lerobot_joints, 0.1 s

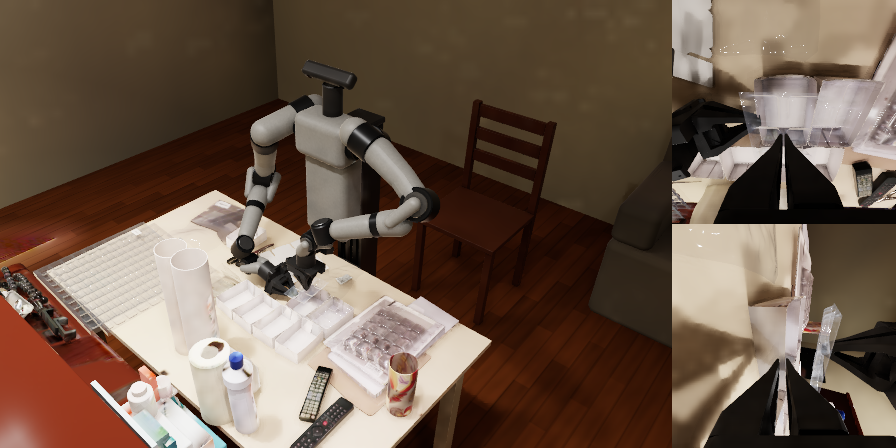R joints 17 36 -28 -109 -109 -56 19, 265 47 41, -5 95 -30, -1 30 95, 7. L joints -36 65 -80 -134 -65 -16 -67, 258 96 95, 0 0 -100, -5 100 0, 2. Torso joints 658. Base. Camera 1222 1062 1254, -62 -55 -56, -66 75 0
{"right_j1.pos": 16.9, "right_j2.pos": 35.9, "right_j3.pos": -28.1, "right_j4.pos": -108.7, "right_j5.pos": -109.2, "right_j6.pos": -56.5, "right_j7.pos": 18.7, "right_grip.pos": 8, "left_j1.pos": -35.9, "left_j2.pos": 65.4, "left_j3.pos": -80.0, "left_j4.pos": -134.0, "left_j5.pos": -65.3, "left_j6.pos": -16.5, "left_j7.pos": -67.2, "left_grip.pos": 2, "t1.pos": 657.6, "forward.pos": 0.0, "left.pos": 0.0, "turn_left.pos": 0.0}

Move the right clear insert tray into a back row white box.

{"right_j1.pos": 16.9, "right_j2.pos": 35.9, "right_j3.pos": -28.1, "right_j4.pos": -108.7, "right_j5.pos": -109.2, "right_j6.pos": -56.5, "right_j7.pos": 18.7, "right_grip.pos": 8, "left_j1.pos": -37.3, "left_j2.pos": 64.7, "left_j3.pos": -75.9, "left_j4.pos": -131.2, "left_j5.pos": -60.1, "left_j6.pos": -21.4, "left_j7.pos": -65.9, "left_grip.pos": 0, "t1.pos": 657.6, "forward.pos": -0.2, "left.pos": 0.1, "turn_left.pos": 0.0}
